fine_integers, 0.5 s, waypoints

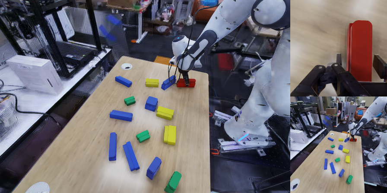R 283 -318 34, -37 -7 -93, -18 98 0, 56. Camera 478 506 686, 8 -69 -72, -99 -16 5
28330,-31841,3404,2437,-27424,455,5635

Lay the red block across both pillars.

28330,-31841,3404,2437,-27424,455,155
